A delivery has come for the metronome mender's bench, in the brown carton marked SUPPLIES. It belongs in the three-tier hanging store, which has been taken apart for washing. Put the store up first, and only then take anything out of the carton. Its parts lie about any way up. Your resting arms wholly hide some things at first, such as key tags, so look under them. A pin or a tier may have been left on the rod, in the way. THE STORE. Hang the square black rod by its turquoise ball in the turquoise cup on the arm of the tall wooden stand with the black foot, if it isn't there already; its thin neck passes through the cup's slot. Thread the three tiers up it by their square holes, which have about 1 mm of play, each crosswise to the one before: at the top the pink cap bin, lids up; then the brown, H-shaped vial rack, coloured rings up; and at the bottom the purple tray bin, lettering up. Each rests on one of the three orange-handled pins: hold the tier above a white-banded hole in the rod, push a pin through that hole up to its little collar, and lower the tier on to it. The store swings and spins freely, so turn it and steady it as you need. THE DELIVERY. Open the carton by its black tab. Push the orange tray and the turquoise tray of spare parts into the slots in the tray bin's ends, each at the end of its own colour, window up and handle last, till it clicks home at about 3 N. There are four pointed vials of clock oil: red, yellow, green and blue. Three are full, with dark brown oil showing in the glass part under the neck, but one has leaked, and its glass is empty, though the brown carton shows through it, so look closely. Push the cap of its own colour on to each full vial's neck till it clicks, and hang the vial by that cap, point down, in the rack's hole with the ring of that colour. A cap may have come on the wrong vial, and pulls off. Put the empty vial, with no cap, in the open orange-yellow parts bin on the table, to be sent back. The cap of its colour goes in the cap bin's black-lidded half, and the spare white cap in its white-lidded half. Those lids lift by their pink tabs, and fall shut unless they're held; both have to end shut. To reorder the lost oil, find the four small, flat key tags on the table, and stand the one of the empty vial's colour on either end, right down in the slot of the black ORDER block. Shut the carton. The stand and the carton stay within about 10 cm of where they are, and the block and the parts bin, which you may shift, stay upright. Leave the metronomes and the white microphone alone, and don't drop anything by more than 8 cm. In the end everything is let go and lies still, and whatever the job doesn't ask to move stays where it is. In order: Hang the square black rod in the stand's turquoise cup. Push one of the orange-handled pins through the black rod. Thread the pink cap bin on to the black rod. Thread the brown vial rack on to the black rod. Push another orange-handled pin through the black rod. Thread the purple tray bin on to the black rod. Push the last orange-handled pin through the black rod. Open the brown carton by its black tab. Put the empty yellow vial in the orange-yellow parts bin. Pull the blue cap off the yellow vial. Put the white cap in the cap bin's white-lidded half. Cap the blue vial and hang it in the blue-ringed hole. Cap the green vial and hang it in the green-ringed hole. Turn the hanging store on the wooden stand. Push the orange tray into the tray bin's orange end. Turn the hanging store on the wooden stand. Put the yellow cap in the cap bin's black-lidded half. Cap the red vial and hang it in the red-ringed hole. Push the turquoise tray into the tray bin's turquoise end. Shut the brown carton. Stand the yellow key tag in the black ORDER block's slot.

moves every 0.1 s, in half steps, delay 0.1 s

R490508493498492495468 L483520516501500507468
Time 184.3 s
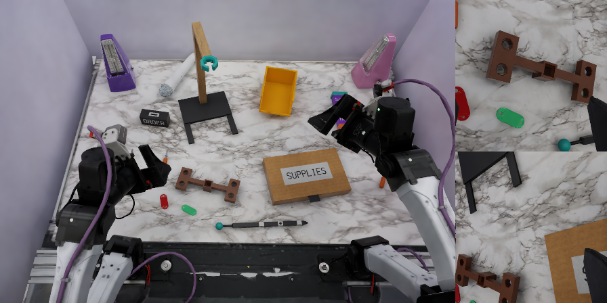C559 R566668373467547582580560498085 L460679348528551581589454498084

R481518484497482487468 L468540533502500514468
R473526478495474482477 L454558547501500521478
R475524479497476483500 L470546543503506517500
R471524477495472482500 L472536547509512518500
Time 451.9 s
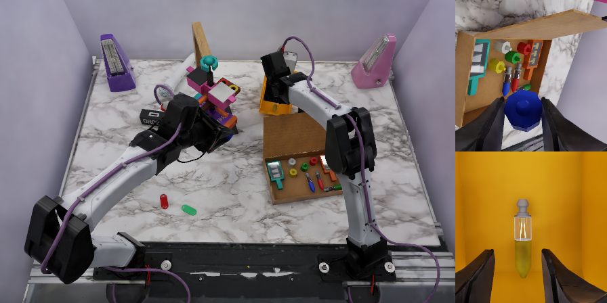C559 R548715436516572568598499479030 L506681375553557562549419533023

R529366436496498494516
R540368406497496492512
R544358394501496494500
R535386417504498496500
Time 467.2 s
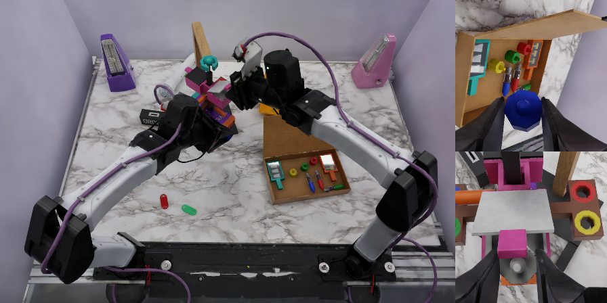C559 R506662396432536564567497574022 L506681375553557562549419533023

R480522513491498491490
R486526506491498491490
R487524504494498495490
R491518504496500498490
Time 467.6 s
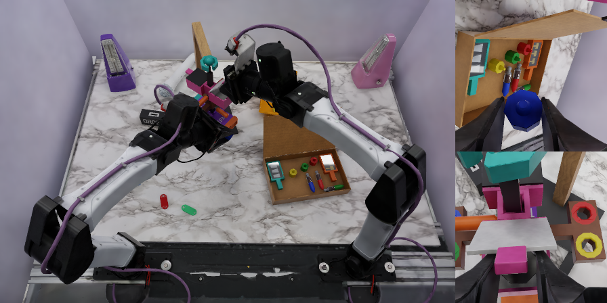C559 R503662400432537563567498574022 L506681375553557562549419533023

R494512504
R496514503
R497514501
R500514500
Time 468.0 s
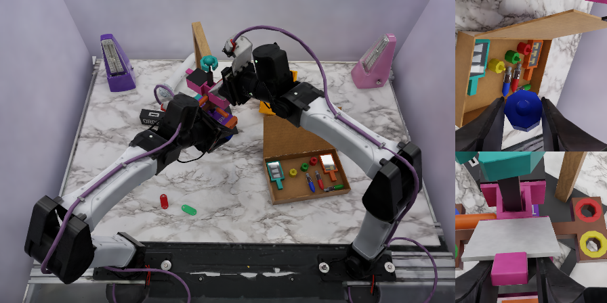C559 R502664400432539562567498574022 L506681375553557562549419533023

R501522498
R502530496499498497490
R503532495
R503526495
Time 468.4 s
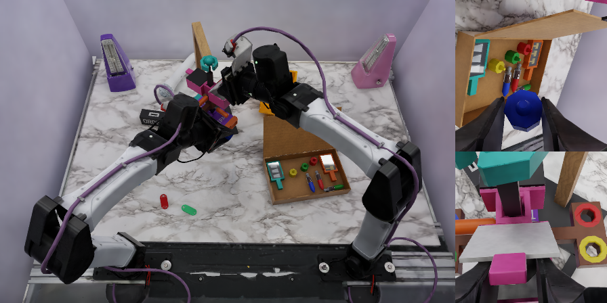C559 R501665401432537563567498574022 L506681375553557562549419533023

R503522495
R504522496
R504524493
R505524494
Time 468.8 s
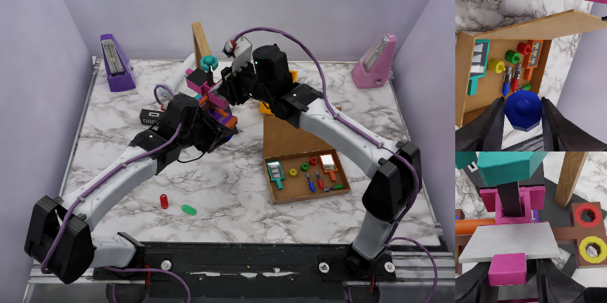C559 R501665401432537563567498574022 L506681375553557562549419533023

R505522494
R503508495
hold
R501494498
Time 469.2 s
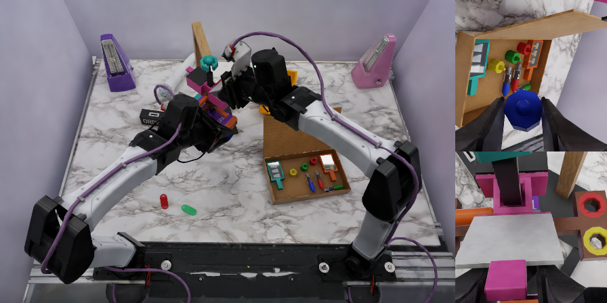C559 R502668400432539562567499574022 L506681375553557562549419533023

R503494499
R503496499
R503496499
R503496499
R503496499
R501494498
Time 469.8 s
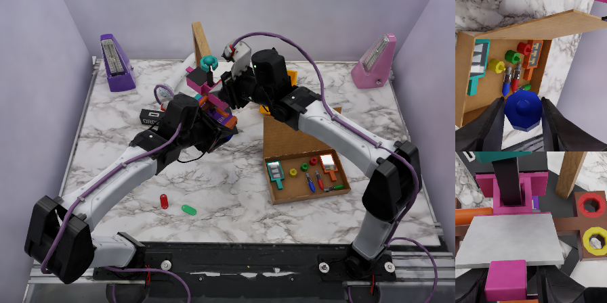C559 R502668400432539562567498574022 L506681375553557562549419533023

R501496498
R501496498
R503496499
R501496498
R501496498
R501496498
R501496498
R501496498
R501496498
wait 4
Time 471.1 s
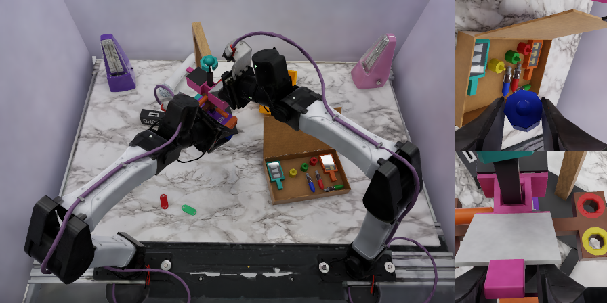C559 R502668400432539562567498574022 L506681375553557562549419533023

hold
R500500500498500499514
R500500500498500499509
R500500500498500499507
hold
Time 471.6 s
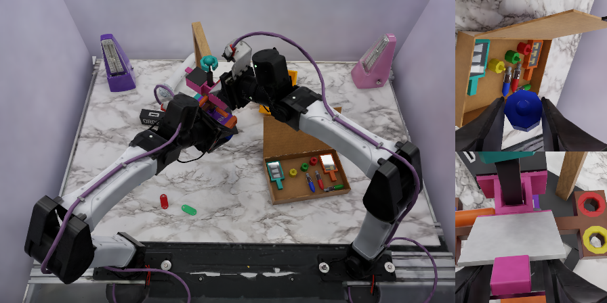C559 R502668400432539562567498574031 L506681375553557562549419533023

hold
hold
hold
hold
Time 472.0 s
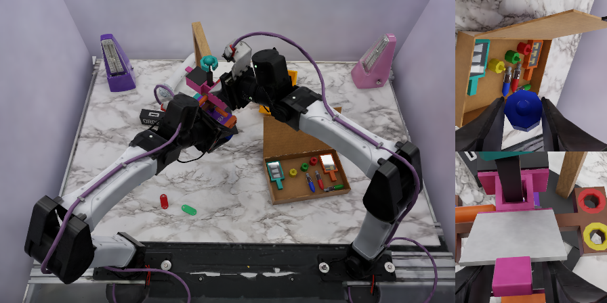C559 R502668400432539562567498574030 L506681375553557562549419533023

hold
hold
R509484496
R518472487
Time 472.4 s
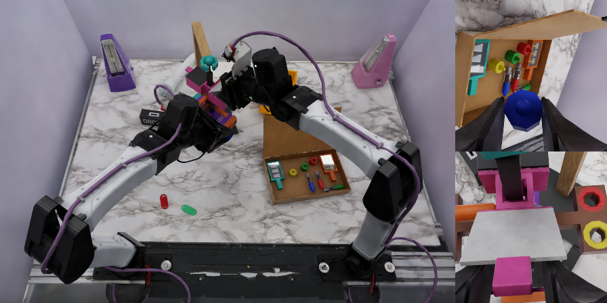C559 R502668400432540562567498574030 L506681375553557562549419533023

R529476478498500499500
R534478472
R537478471504498502500
R538488474505498503500
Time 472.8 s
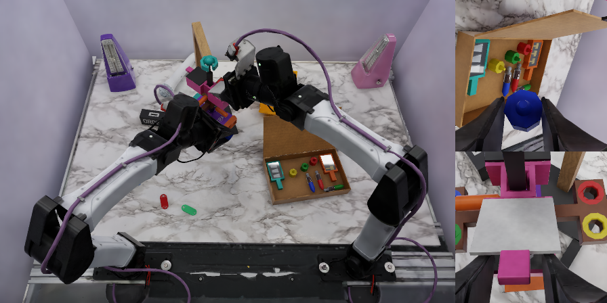C559 R505664397432540561566498575030 L506681375553557562549419533023

R536510473
R533520474
R536526473501500498508
R542526474498504499508
